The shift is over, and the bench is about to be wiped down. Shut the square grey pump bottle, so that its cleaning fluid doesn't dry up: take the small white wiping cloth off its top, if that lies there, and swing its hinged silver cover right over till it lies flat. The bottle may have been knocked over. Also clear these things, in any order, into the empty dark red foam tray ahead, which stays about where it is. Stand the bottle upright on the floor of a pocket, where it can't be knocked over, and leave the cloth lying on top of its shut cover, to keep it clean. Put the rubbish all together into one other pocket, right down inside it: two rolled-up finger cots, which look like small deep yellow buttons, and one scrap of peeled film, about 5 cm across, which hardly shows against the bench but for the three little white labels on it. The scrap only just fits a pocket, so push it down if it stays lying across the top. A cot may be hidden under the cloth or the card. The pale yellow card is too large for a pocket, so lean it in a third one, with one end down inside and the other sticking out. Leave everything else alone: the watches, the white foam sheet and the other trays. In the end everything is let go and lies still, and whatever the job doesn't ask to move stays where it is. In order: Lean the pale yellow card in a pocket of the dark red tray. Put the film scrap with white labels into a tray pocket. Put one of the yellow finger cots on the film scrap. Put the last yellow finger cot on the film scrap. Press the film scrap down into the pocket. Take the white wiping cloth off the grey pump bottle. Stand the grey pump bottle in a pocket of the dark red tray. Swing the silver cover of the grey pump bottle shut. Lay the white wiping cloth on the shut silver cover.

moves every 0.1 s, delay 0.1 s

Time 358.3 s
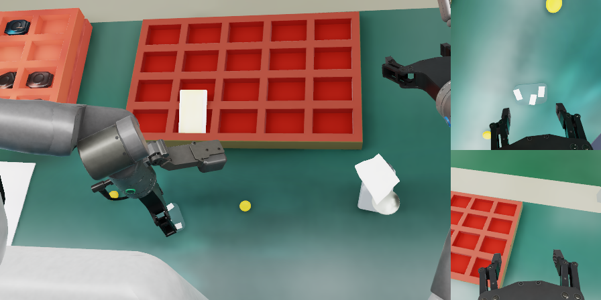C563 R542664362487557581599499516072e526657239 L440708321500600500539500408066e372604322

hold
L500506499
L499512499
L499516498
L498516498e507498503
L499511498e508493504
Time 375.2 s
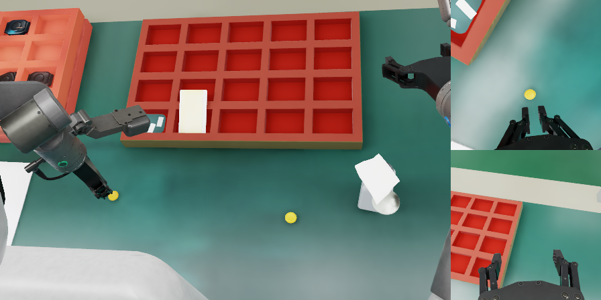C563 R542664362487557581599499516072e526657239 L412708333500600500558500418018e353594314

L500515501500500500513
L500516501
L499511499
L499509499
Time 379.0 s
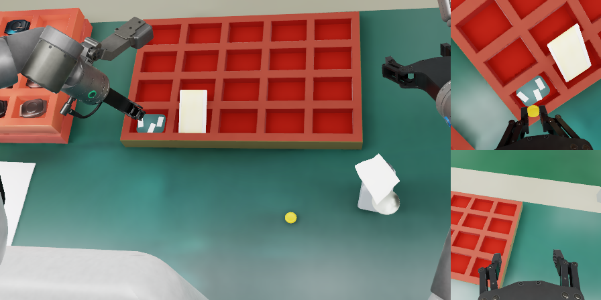C563 R542664362487557581599499516072e526657239 L426701368514597521582501443017e357602316

hold
hold
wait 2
L500506500
L500512500
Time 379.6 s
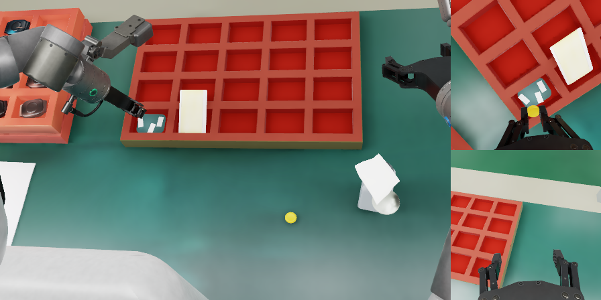C563 R542664362487557581599499516072e526657239 L427701369514597522582501443017e358603316

L501515500
L500516499
L499514499
L499513499
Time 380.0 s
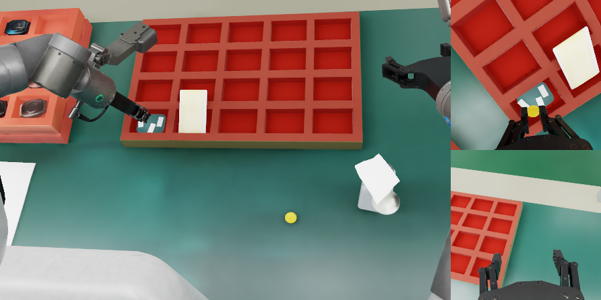C563 R542664362487557581599499516072e526657239 L427707369514597522582501443017e359606316

L499511500
L499509499
L499506499
L500504499
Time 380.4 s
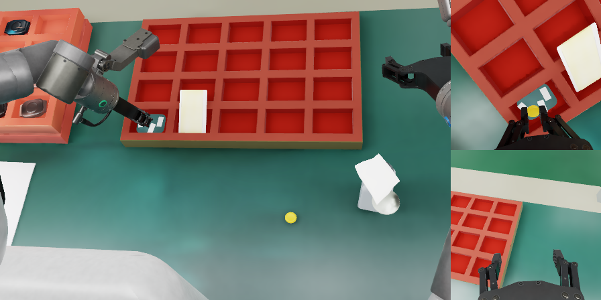C563 R542664362487557581599499516072e526657239 L427710369514597522583501443017e360607316

L500503500
L499502500500500500514
L499501500500500500507
hold
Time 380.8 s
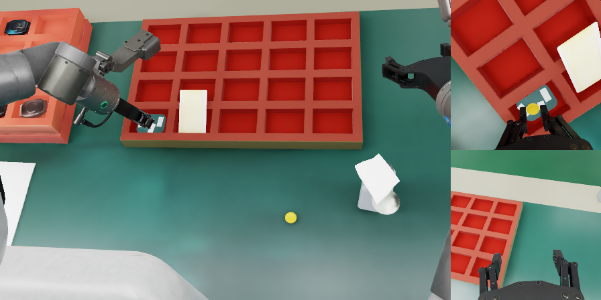C563 R542664362487557581599499516072e526657239 L427711369514597522582500443023e360608316

hold
hold
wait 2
L500494500
L500489500
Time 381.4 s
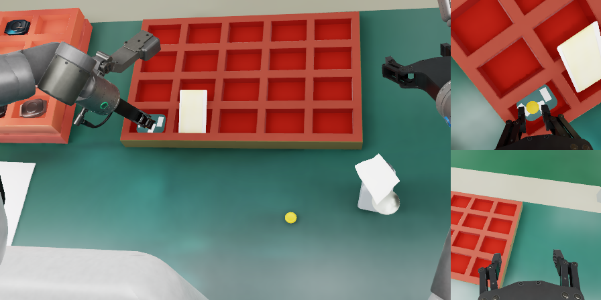C563 R542664362487557581599499516072e526657239 L427711369514597522582500443024e360607316

L501485501
L501483501
L501483501
L501483501
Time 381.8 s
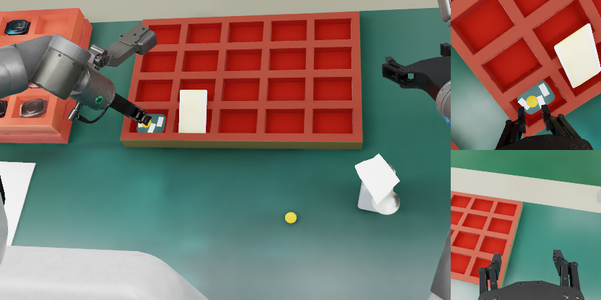C563 R542664362487557581599499516072e526657239 L426706369514597521583501444024e359605316

L501483501
L501488501
L501488501500500499535
L501487500500500499535
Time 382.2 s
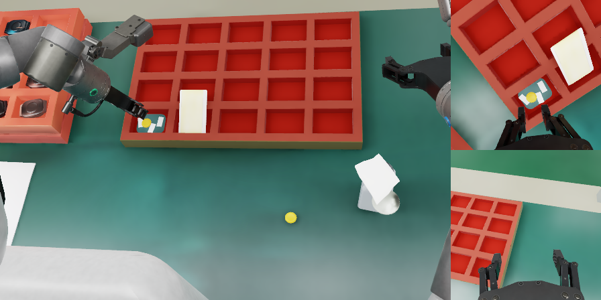C563 R542664362487557581599499516072e526657239 L426701369514597521583500444030e357603316

L501490501500500500524
L502495500500500500506
L502498501
L502498501
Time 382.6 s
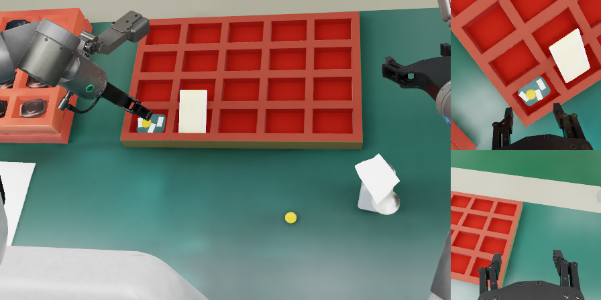C563 R542664362487557581599499516072e526657239 L426699369514597521583500444059e357602316

L501498501
L501498501
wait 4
L490496502e494496497
L465486506501501501500e479485488
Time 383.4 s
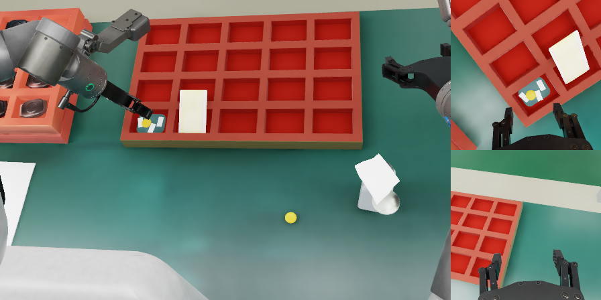C563 R542664362487557581599499516072e526657239 L426698369515597521583500444059e355601315

L436475508e464475476
L424470503e458472466
L431472496e462477464
L454481492499499500500e475485473
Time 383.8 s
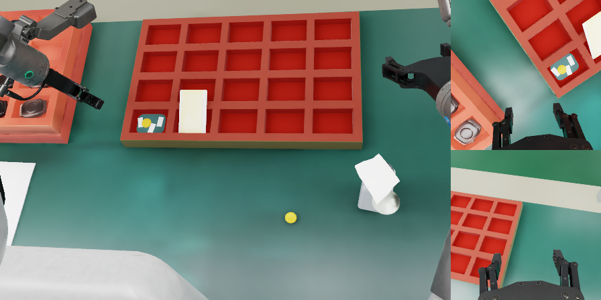C563 R542664362487557581599499516072e526657239 L403688371514596522582501443059e344593307

L481492495e490494488
L496499499
hold
hold
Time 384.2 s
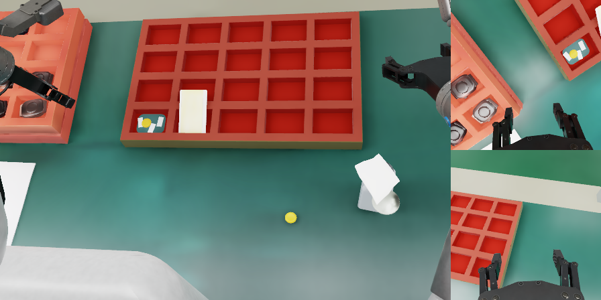C563 R542664362487557581599499516072e527657239 L395684370515597521582500443059e338590301

hold
R495501500500498499500e502499500
R480505501498493497500e508497500
R461513499495485494500e516494501
R445521494493478491500e523491502
R437530485491474489500e528488501
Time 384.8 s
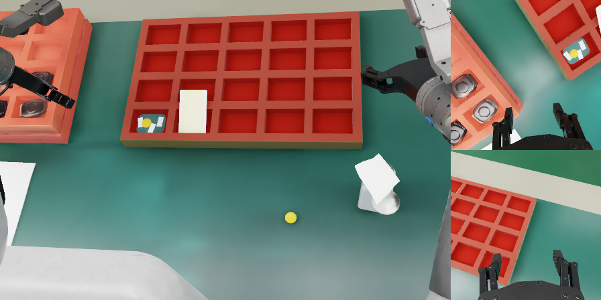C563 R531667362479562576595495531072e531655239 L395685370514597521582500443059e338590301

R434542471488472487500e531485501
R438551457486470486500e532483501
R447556444485470486500e531481501
R461557436484472487500e530480501
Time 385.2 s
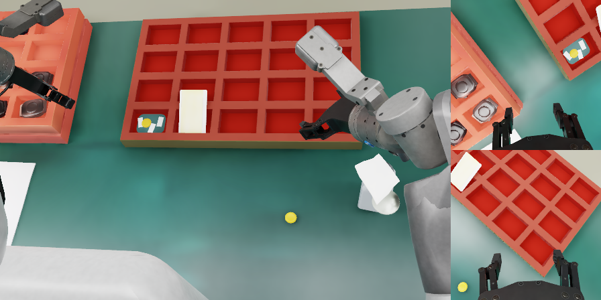C563 R505685349465578552573489567072e543649239 L395685370514597521582500443059e338590301

R475554431483475488500e527480501
R488546435485480489500e522482501
R495534448488485492500e516486501
R499520467493491496500e510491501
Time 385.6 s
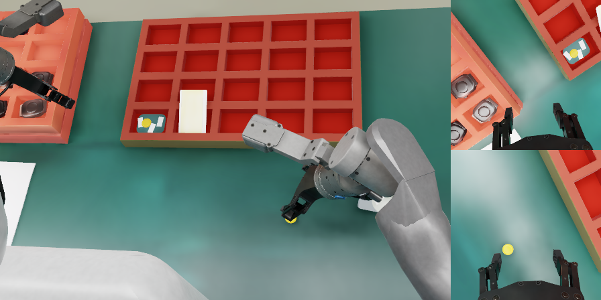C563 R495703327466591524549496587072e552643239 L395685370514597521582500443059e338590301

R501508487497496498500e504496500
R501503497
hold
hold
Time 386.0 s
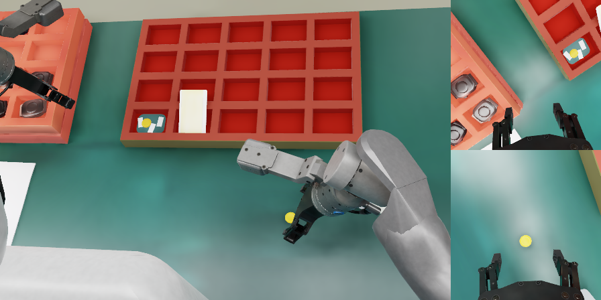C563 R495708318468593515542500591072e554641239 L395685370514597521582500443059e338590301

hold
hold
R493512502500500500463
R486523504500500500463
R489520502500500501475
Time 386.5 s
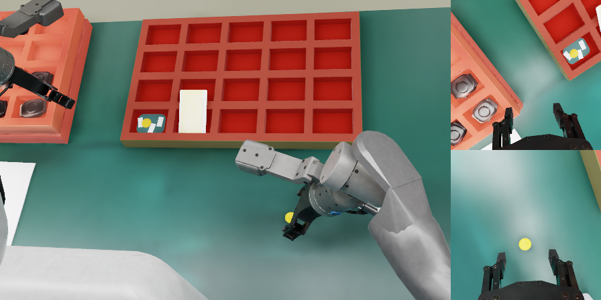C563 R493711319468594515542500591051e553642240 L395685370514597521582500443059e338590301

R496513501500500501493
R500509500
R500507499
R500505499500500500493
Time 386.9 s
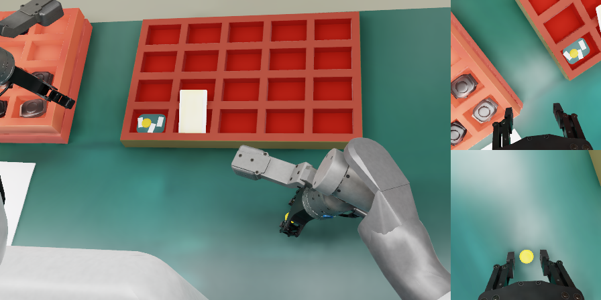C563 R491716320467593515542500591036e550644240 L395685370514597521582500443059e338590301

R500504499500500500493
R499503499500500500481
R500503498500500500485
R500502498500500500491e503498502
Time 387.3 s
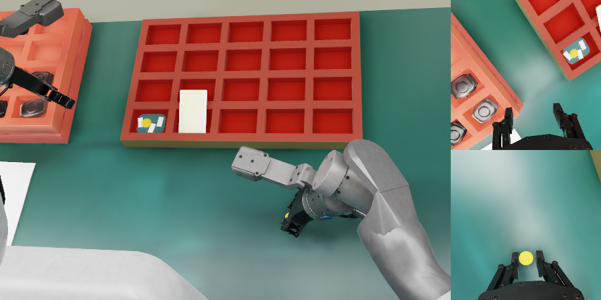C563 R491717320467593516542500591021e550645240 L395685370514597521582500443059e338590301

Re503498502
R501495498
R501488498
R500466500
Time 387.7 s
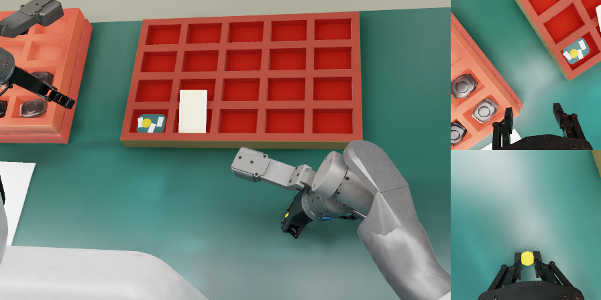C563 R491716319467593515542500591017e551644240 L395685370514597521582500443059e338590301

R501448502
R501463506
R501487505
R501498501
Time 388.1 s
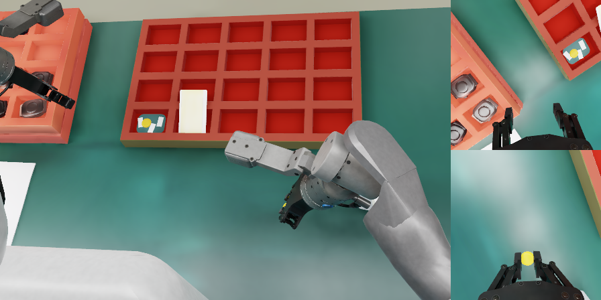C563 R491703320467593515542500591017e555640242 L395685370514597521582500443059e338590301

hold
hold
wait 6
R497500501e499501503
R488501505500499503500e497503507
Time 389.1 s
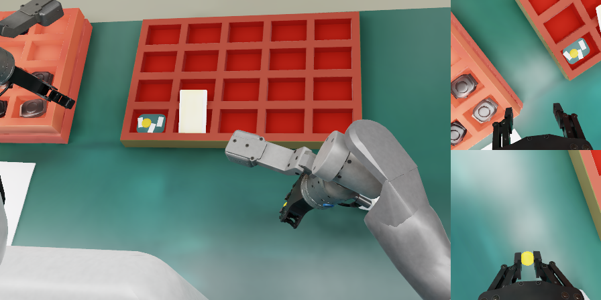C563 R491703320467593516542500591017e555640243 L395685370514597521582500443059e338590301

R475503509500498507500e494506513
R463505515501498509500e490508519
R453504519502498511500e487509525
R445502523503498512500e485509530
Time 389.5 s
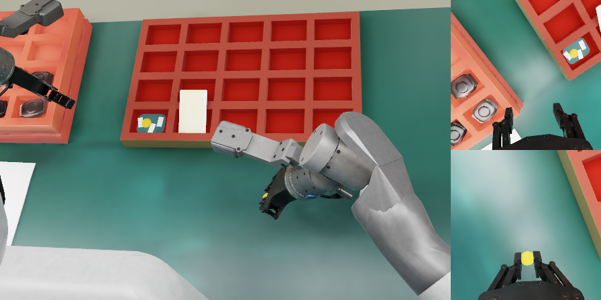C563 R480703325457589517540502591017e553642249 L395685370514597521582500443059e338590301

R440500526503498513500e482508535
R437497528503499513500e480505540
R437496530502500511500e479502543
R440495531502501509500e477498545
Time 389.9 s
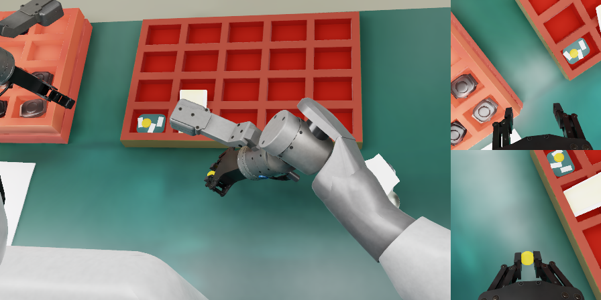C563 R456702337441579520539506592017e546644263 L395685370514597521582500443059e338590301

R445495533503503508500e477493545
R453497533503504505500e478489543
R462499533503505502500e478486541
R470499535504506501500e479484538
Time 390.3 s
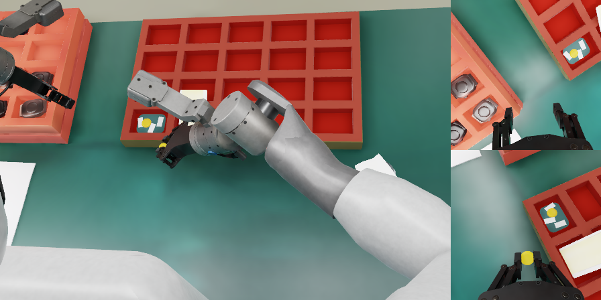C563 R435700351435571527545507589017e538642280 L395685370514597521582500443059e338590301

R479500534504506499500e481483533
R487501532503506497500e482483529
R492500528503506497500e485485523
R495500522503505498500e489488516
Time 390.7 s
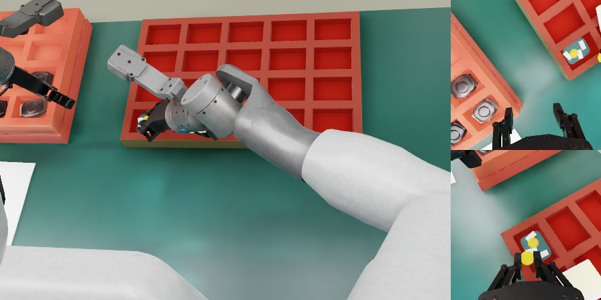C563 R428700365439570536554503584017e532635293 L395685370514597521582500443059e338590301

R497500512502502498500e493493510
R499501504e497497504
hold
R499502499
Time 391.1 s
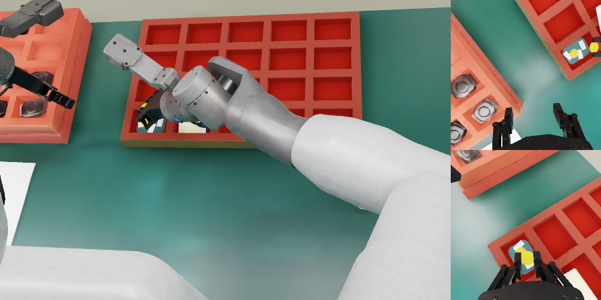C563 R428700370442571540557500582017e529633297 L395685370514597521582500443059e338590301

R499502499
R498502499
R499501499
hold
hold
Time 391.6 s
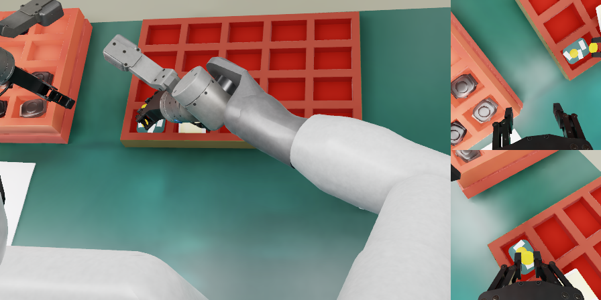C563 R428700370442571540557500582017e529633297 L395685370514597521582500443059e338590301

hold
R501515499
R503529499
R504525497
R502514497
R499509499
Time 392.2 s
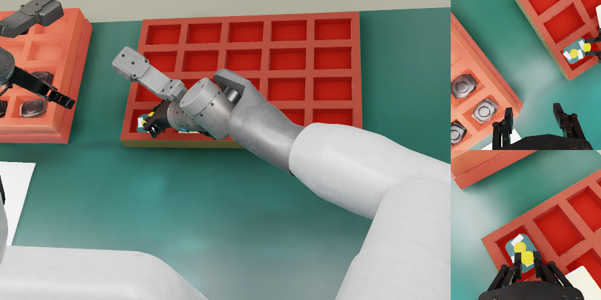C563 R429708370442571540556500583017e527634296 L395685370514597521582500443059e338590301

R499509498
R500507499
R499504499
R500503499
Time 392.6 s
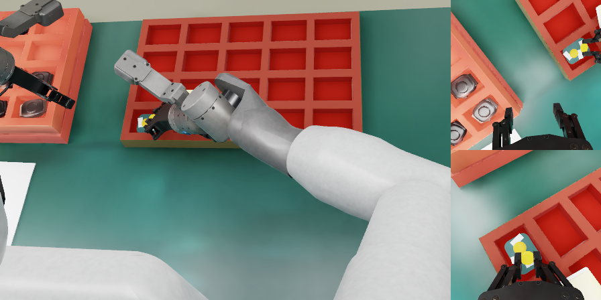C563 R429710370442571540556500583017e526635296 L395685370514597521582500443059e338590301

R499502499500501501508
R500501499500501501508
R500501499500500500505
hold
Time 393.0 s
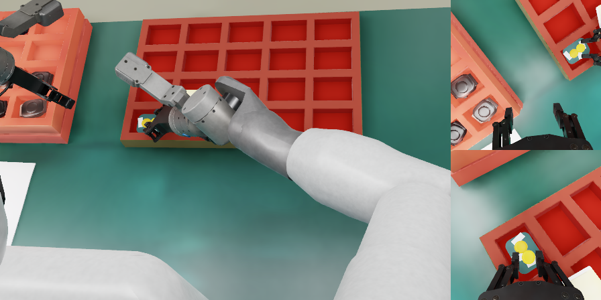C563 R428711369442571540557500582024e526635296 L395685370514597521582500443059e338590301

hold
hold
R500494501
R500489501
R501475501
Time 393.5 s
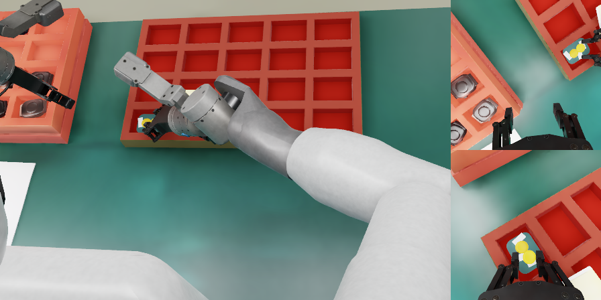C563 R428710369442571540556500583024e527635296 L395685370514597521582500443059e338590301

R501465501
R500469503501500501539
R500480502501500501539
R501492500500500500527
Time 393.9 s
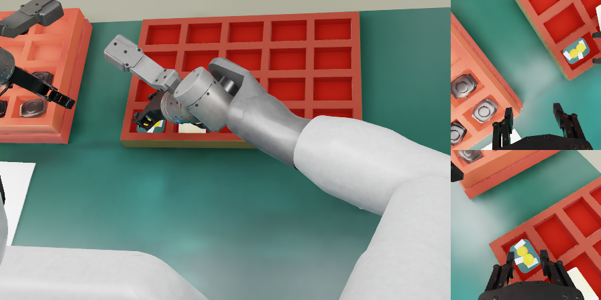C563 R428699369441570540557500582045e530632296 L395685370514597521582500443059e338590301

R501496501500500500508
hold
hold
hold
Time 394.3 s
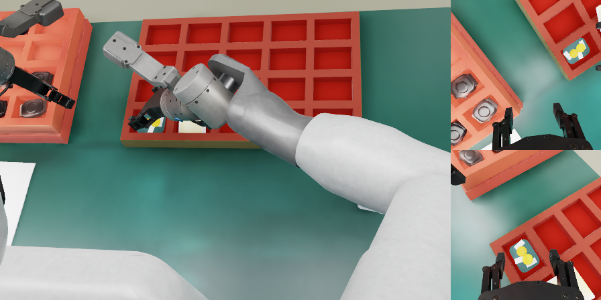C563 R429697370441570540557500582063e531632296 L395685370514597521582500443059e338590301

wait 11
R504501500500501499500e502500499
R516501501499502499500e510497497
R534501502498504498500e521494494
R552501503497506496500e532489490
R565499501497508495500e540485486
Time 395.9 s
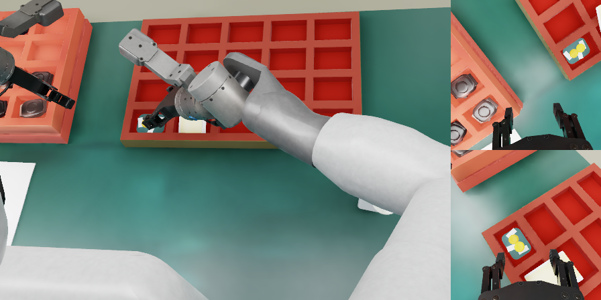C563 R438698369444573540560501580063e537630294 L395685370514597521582500443059e338590301

R575497497496509495500e546480480
R582495490495510494500e549476474
R587491484495511493500e549471468
R586486477495511493500e548467462
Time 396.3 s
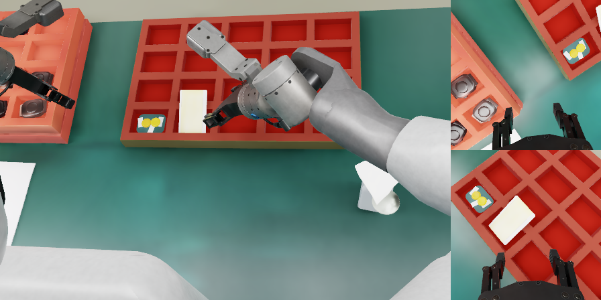C563 R469696365456580541570502571063e555621285 L395685370514597521582500443059e338590301

R584483471494511493500e544463458
R579481465494511494500e538461454
R572480460494510493500e531460451
R563480455494509493500e524461451
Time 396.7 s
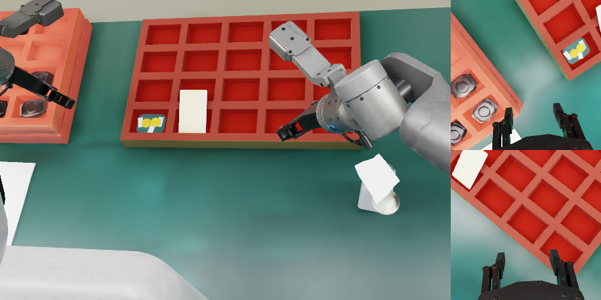C563 R498691353468586540580502560063e570608269 L395685370514597521582500443059e338590301

R553479455494509494500e517463452
R545481456494509495500e511466455
R535482461495507496500e506470460
R526487466496505496500e502476467
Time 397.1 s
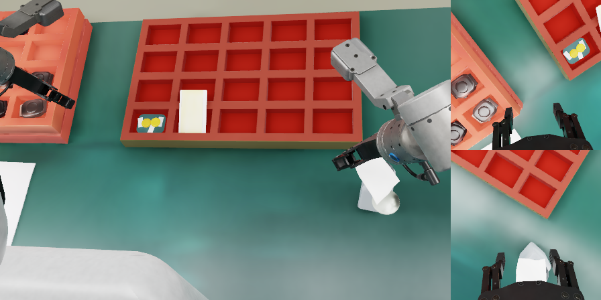C563 R522682332480592534588501548063e577592248 L395685370514597521582500443059e338590301

R517491474497504497500e500483476
R510495484498503498500e500490486
R504498494e500496494
R501500498
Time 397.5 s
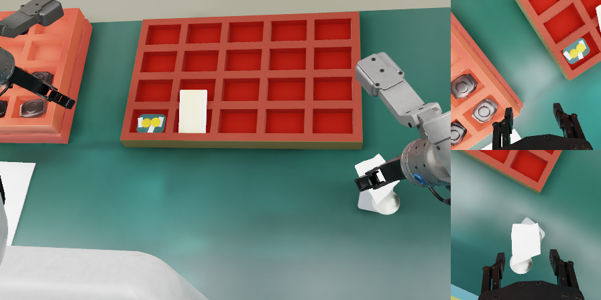C563 R527678323485594531590500543063e577586239 L395685370514597521582500443059e338590301

hold
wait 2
R497513506
R494524511
R494524506
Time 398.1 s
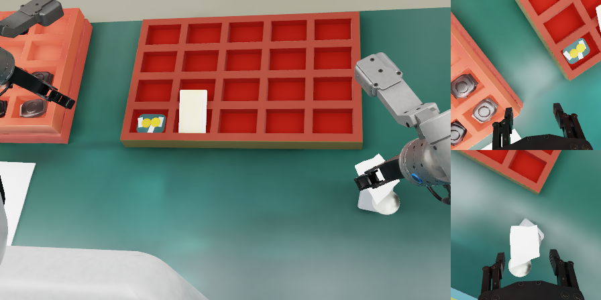C563 R527680324486594531590499543063e577587241 L395685370514597521582500443059e338590301

R498517501
R500511499
R499508499
R499506499
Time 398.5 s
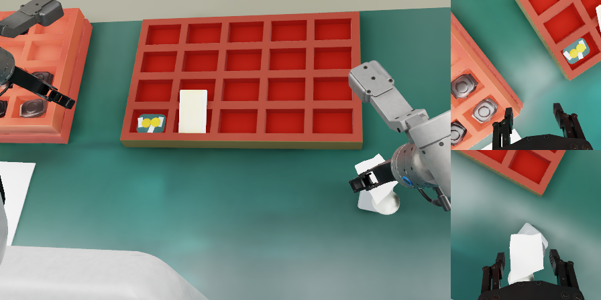C563 R526686325485594531590500543063e577590245 L395685370514597521582500443059e338590301

R500505500
R500504500500500500476
R500503500500500500476
R499502499500500500485
